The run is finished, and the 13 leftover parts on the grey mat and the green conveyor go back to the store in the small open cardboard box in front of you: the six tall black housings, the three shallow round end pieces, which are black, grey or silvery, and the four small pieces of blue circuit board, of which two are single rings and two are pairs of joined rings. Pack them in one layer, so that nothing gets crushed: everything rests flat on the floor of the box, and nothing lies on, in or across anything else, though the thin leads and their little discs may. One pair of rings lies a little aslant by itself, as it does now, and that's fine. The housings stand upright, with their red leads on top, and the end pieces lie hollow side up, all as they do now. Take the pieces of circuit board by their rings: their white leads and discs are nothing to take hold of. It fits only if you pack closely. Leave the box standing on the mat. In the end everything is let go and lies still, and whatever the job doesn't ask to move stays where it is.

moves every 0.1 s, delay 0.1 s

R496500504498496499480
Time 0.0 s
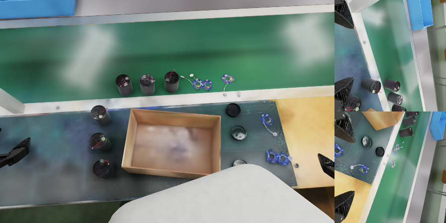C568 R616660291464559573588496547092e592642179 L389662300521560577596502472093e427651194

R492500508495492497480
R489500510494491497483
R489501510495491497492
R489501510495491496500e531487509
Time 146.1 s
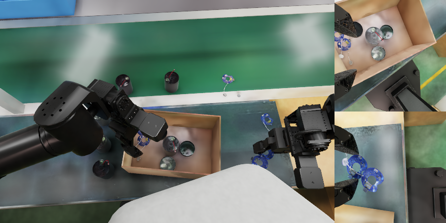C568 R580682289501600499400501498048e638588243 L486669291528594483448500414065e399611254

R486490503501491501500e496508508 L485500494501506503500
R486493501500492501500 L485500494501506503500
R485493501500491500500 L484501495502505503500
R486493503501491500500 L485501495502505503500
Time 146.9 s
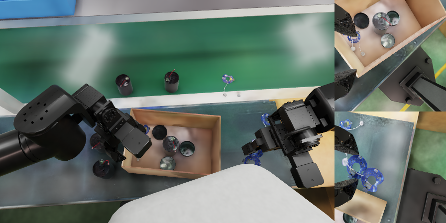C568 R569677289500600499404500473048e634592252 L474670287519597484435500424065e392604248

R485494503500492500500 L485502494502505503500
R486495504501492500500 L485502494502506502500
R485497502501492501500 L484502494502506502500
R485498502500492500500 L484502495502505503500
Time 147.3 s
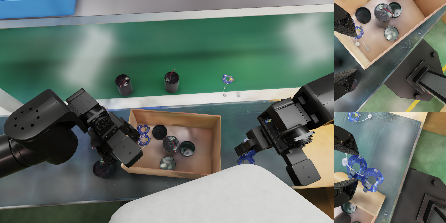C568 R563675289500600499407500462048e631593258 L469671285515598486429500429065e389602244

R485498502500492500500 L485503495502505502500
R484499502501492500500 L486503494501505502500
R485499502501493500500 L485503495502505502500
R485499502500493500500 L485504494502506502500
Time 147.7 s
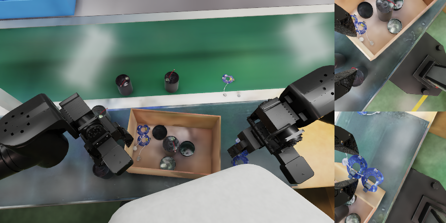C568 R557674289500600500412500452048e627595263 L463672284511599488424500435065e387600240

R486499502500493500500 L485504494502505502500
R485499502500492500500 L486504494502505502500
R485499501501492500500 L486505493502505502500
R484499502501493500500 L486505493502505502500
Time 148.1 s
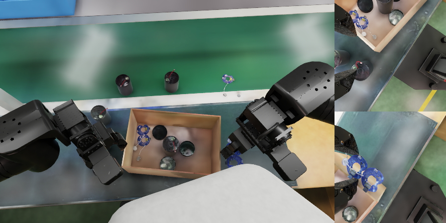C568 R551674289500600499418500443048e622596268 L457673282507599491419501441065e384598236

R485500502500493500500 L486505494502505502500
R485499502500493500500 L486505494502505502500
R485499501500493500500 L486506494502505502500
R485499501500493501500 L486506494502505502500
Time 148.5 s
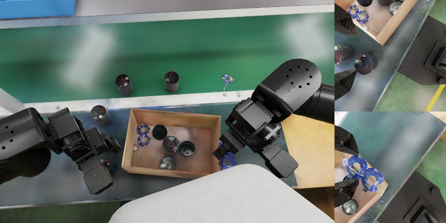C568 R545675289501600499424500435048e617597273 L452675280504600495415500447065e382596231

R485499502501493501500 L486505494501505502500
R491499502501496500500 L492503495501503501500
R491499502500497500500 L493504497501503501500
R491499502500496500500 L491505496501504501500
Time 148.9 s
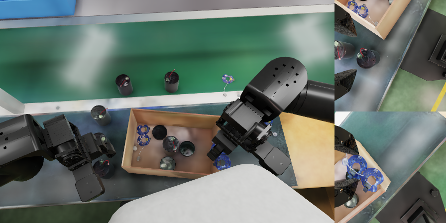C568 R540675289500600500430500429048e612598277 L448677279502600497412500453065e381595228

R490499501500496500500 L491506496501503501500
R491499501500496500500 L492507497501502501500
R491499501501496500500 L494507497501503501500
R491499502501496500500 L494507497
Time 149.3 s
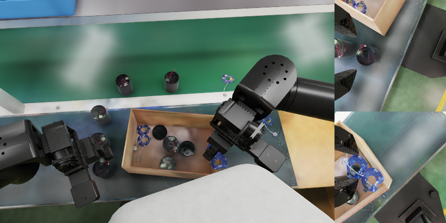C568 R537675289500600499434500425048e608598279 L446679278501600499410500457065e380594225

R493499501500497500500 L495506498501502501500
R494499502500498500500 L497504499
R494499501500498500500 L498502498
R494499501500497500500
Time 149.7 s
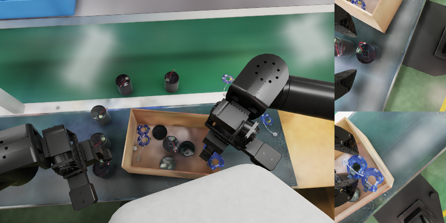C568 R534674290500600499437500423048e606598281 L444681277500600501409500459065e380594225

R495499501
R495499501501498500500
R495500501
R495499501500498501500
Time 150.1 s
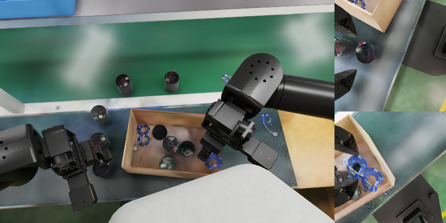C568 R532674289500600499439500421048e603598282 L444681277500600500409500459065e380594224

R496499501
R495499502500498500500
R494499502e494495504
R495499501501498500500
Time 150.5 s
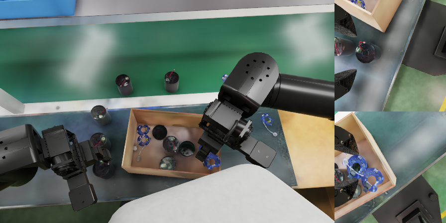C568 R531675289500600499441499419048e602598283 L444681277499600500409500459065e380594224

R496499502
R495499501500498500500
R495499501
R497499501
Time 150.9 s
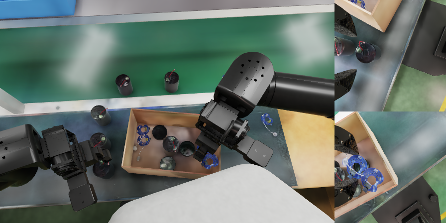C568 R529675290501600500443500418048e600597284 L444681277499600500409500459065e380594224

hold
hold
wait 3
R500506500 L500505500500500500510
R499512500 L500511500500500499510
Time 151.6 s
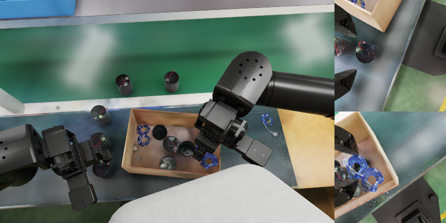C568 R529675290501600500443500418048e599598285 L444681277499600500409500459065e380594224

R499515499500499501500 L500514500499500499508
R499515499 L500514500
R499512500 L501512501
R500513500 L501510500
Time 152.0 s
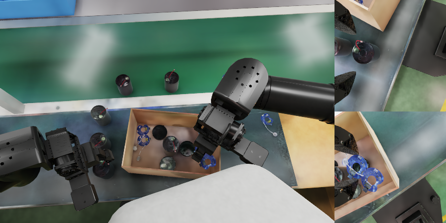C568 R529680290500600500444500417048e599601284 L444686277500600500409500460074e380595225

R499514499 L500508501
R500515498 L500508501
R499515498 L500508501
R500515499 L501509500
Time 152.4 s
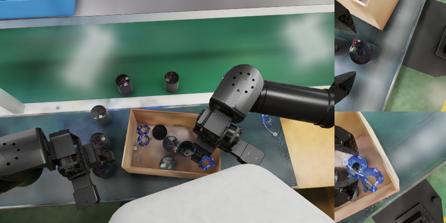C568 R528686290500600500444500417048e598605283 L444689277500600500408500460074e381596226

R500515499 L500509501
R500515499 L500508501
R499514499 L500508501
R500514498 L501509501
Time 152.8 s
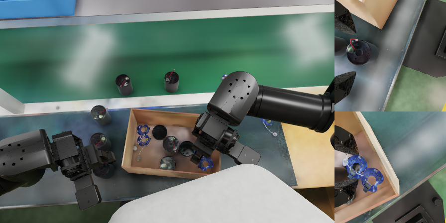C568 R528692290500600500444500417048e598609282 L444693277500600500408500460074e381597226

R500515498 L501509501
R500515497 L500510501
R500515497e498503499 L500510500
R501515498e499502499 L500510500
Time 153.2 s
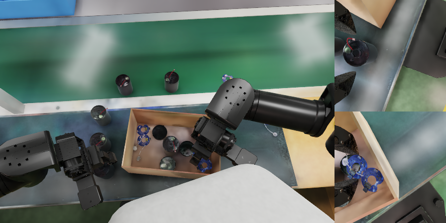C568 R528697290499600500444500417048e597612281 L444696277500600500408500460074e382599227

R502515499 L501510501
R501511499 L500507501
R501511496 L500504500
R502511497 L500503501
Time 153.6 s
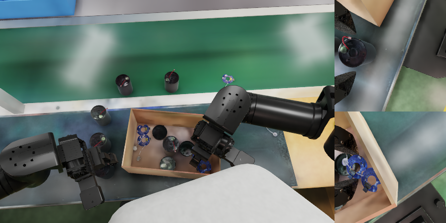C568 R529702290500600500444500417048e597613280 L444699277500600500408500460074e382600228

R502511496 L500503501
R502510497 L500502501
R502509497 L500502501
R502508497e500499500 L501502502
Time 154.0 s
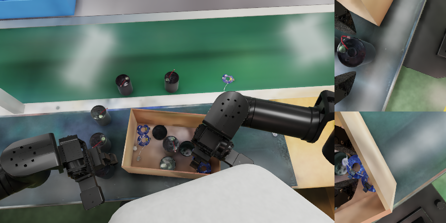C568 R529706289500600500444500417048e597615279 L444700277500600500408500460074e382600228

R502507498e500498501 L501502501
R503507499 L500502501
R502504499
R501504499
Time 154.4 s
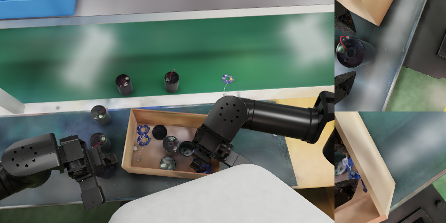C568 R530709288499600500444500417048e597616279 L444701277500600500408500460074e382601228

R501505499
R501506499
R500505498
R500505499
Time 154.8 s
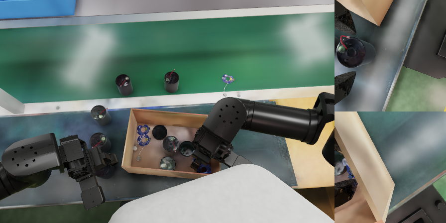C568 R530711288500600500444500417048e597616279 L444701277500600500409500460074e382601228

R500505499
R500505499e499498502
R500505499e499497502
R501504500
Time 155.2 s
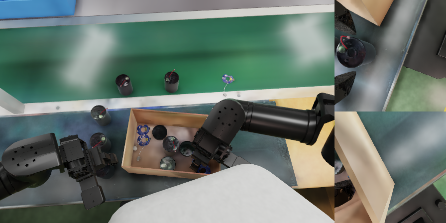C568 R530713288499600500444499417048e596617279 L444701277500600500409500460074e382601228

R501503500
R500503500
R500504500
R500505499
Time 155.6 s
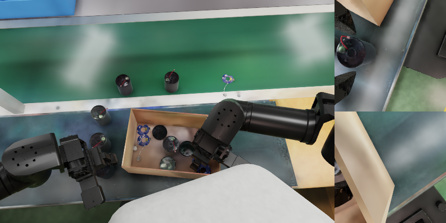C568 R530713288499600500444500417048e596616279 L444701277500600500409500459074e382601228

R501505498
R501503498
R500502499
hold
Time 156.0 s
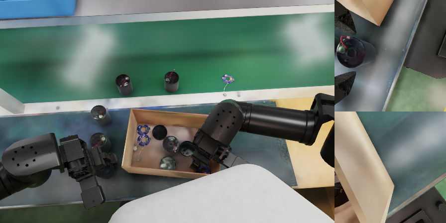C568 R530715288499600500444500417048e596617279 L444701277500600500409500459074e382601228

hold
hold
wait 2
R500500499500500500514 L500500500500500500494
R500500499500500500506 L500500500500500500494
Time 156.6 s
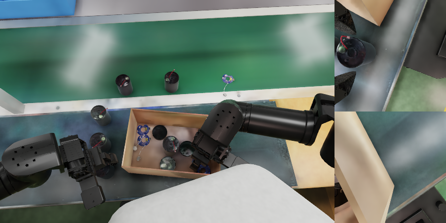C568 R530715288500600500444500417049e596617279 L444701277500600500409500459073e382601228

L500500500500500500488
L500500500500500500488
L500500500500500500488
L500500500500500500488
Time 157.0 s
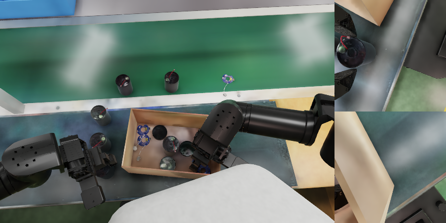C568 R530715288500600500444500417054e596617279 L444701277500600500409500459062e382601228

L500500500500500500488
L500500500500500500488
L500500500500500500494
L500500500500500500494
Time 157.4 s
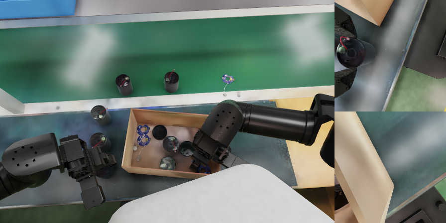C568 R530715288500600500444500417054e596617279 L444701277500600500409500460059e382601228

R500494500 L500494500500500500494
R500488501 L500488500500500500504
R500485503 L500484501
R500484503 L500483503
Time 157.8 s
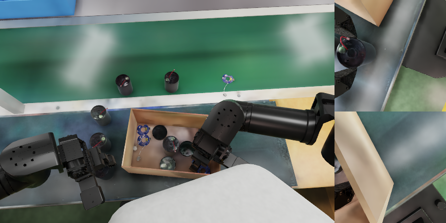C568 R530712287500600499444499417054e596616279 L444699277500600499409500459059e382600228

R499484504 L500483502501501500500
R498485506 L500482501501503500500
R498485506 L500482501501503500500
R498484506 L500483502501503500500
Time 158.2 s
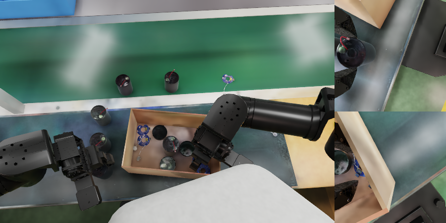C568 R529707288500600499444499417054e597613280 L444693277500600499408500461059e381598227

R498484505 L500483502501503500500
R498485506 L499483502501503500500
R499485504 L499483502501503501500
R500485503 L500483502501503501500
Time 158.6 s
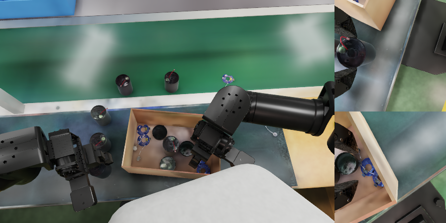C568 R528700289499600499444499417054e597610282 L444687277500600499407500465059e381595226

R500485503 L501483502500503500500
R500485503 L500483502500503500500
R500484503 L499483503501503500500
R500484503 L499483502501503500500
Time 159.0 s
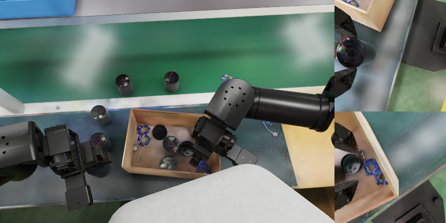C568 R528695289500600499444499417054e597606283 L444681277500600499405500468059e380594226

R500484503 L500483502
R500485503 L500483502501503500500
R500485503 L501483502501503500500
R500485502 L501483502501503500500
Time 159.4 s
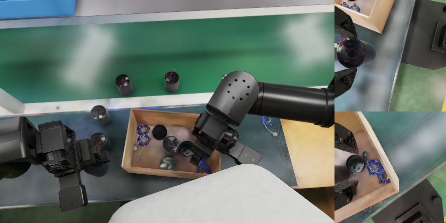C568 R528689290500600499444499417054e598603284 L444675277500600499404500471059e380592225

R501485502 L503484502501503500500
R501485502 L502484502
R500485503 L504484502501503500500
R500485503 L506484502501504500500
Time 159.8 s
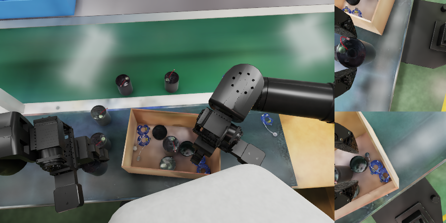C568 R528683290500600499444499417054e599599285 L445669277500600499403500474059e380591226

R501484502 L508485502501503500500
R501484502 L509486502501503500500
R500485502501502500500 L510487502501503500500
R500485503501503500500 L511487502501503500500
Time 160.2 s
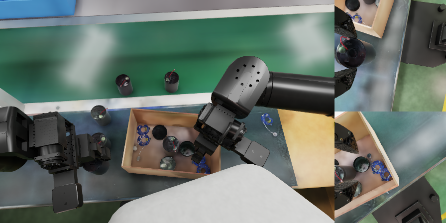C568 R528677290500600499444499417054e599595285 L448664277500600499402500478059e381591228

R502485503500505500500 L512488502
R504486504501507500500 L513490502501503500500
R508489506501508500500 L514491501501503500500
R511492506500508500500 L514492501501503500500
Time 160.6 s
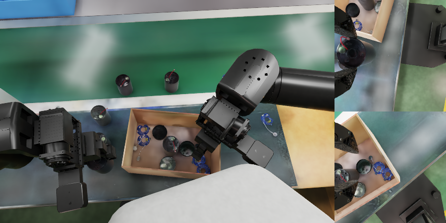C568 R529671290499600500437499422054e602591285 L453661278500600499402500481059e382592232

R513495508500509500500 L515493502501503500500
R513497508501508500500 L515495502
R513498508501508499500 L515495501501503500500
R513497507500508500500 L515495501501503500500
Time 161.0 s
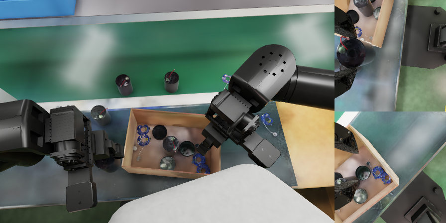C568 R534670293500600500428500431054e607590282 L458659278500600499401500483059e384594237

R513498508500508500500e512504491 L515496501500503500500
R513499508500508500500e512504491 L515498501
R512500507500508501500 L515498501500502500500
R512499508500509500500 L514499501501503500500
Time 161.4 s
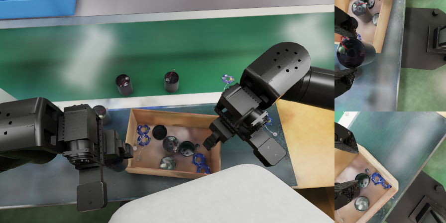C568 R539670296500600500421500439054e612591279 L464658278500600499401500487059e387595243

R512500508500509500500 L514499501e507495514
R513501507500508500500 L514499501500502500500e507493515
R514501507500508500500 L515498501500503500500
R512501508501508500500 L515499501
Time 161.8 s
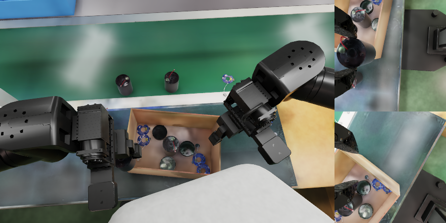C568 R545670298500600499414500449054e616590275 L470658279500600500401500489059e390595249

R512502508501509501500 L514499501500502500500
R513503507500509501500 L514499501500503501500
R513503507500508500500 L514499502e510491516
R512502508500508500500 L514499502501502500500e509488515
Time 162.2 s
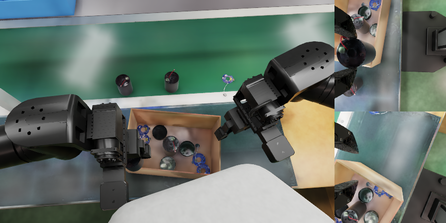C568 R550671301500600500409500460054e620590272 L476658279500600499400500492059e394596254

R512503508500508500500 L513499502
R513503508500509500500 L514499501500502500500
R513503507500509500500e508506491 L515499501500503500500
R512504507500508501500e507506491 L514499502e511490514
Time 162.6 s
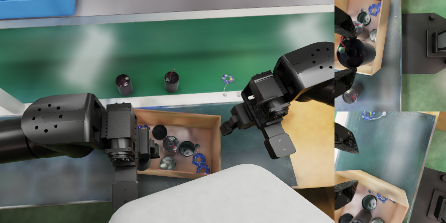C568 R555672304500600500404500471054e622591269 L482658280500600500400500495059e398593260

R511505507500508501500 L514499501500502500500e511487514
R513504508501509500500 L513499502
R513504507501509500500 L513500502501502501500
R512504507500508500500 L514500501
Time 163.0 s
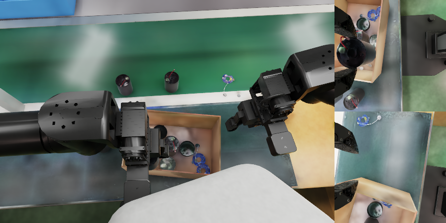C568 R560674306500600500402500482054e625592266 L488658280500600499400500497059e402591265

R512505507500508500500 L514499501500502500500e513489512
R512505508500508500500 L514499502e513487512
R513505507500508500500 L513499504501502501500
R512505507500508500500 L514500501
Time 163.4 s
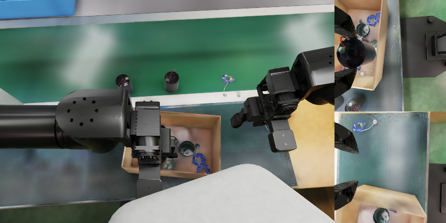C568 R565676309500600500400500493054e627592264 L493658281500600500400500499059e408588270

R513505507500509500500 L514500501500502500500
R512505507500509500500 L514499501e513490509
R513506507500508500500 L514499501500502500500e514488510
R512506507501508501500 L513499503
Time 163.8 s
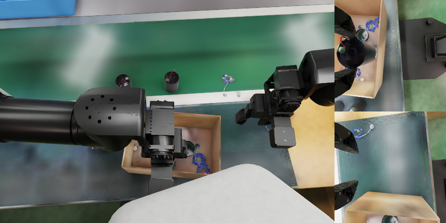C568 R569678312500600500400500505054e628592262 L499658281500600499400500502059e413587274

R513506507501508500500 L514500502501502500500
R513505506500508500500 L515500501
R512505507500509500500 L515500501500502500500
R513506507500509500500 L515500501e515492508
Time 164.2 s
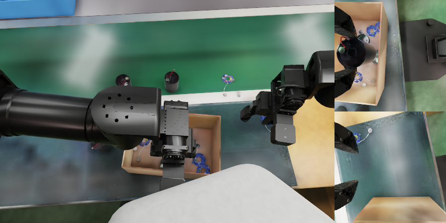C568 R574681314500600500401500517054e630593260 L505659281500600500400500504059e419585277

R512506506500508500500 L515500501500502500500e515491507
R513506507500508500500 L514500502
R512506506500508500500 L514500502500502500500
R513506506500509500500e502506495 L514500501
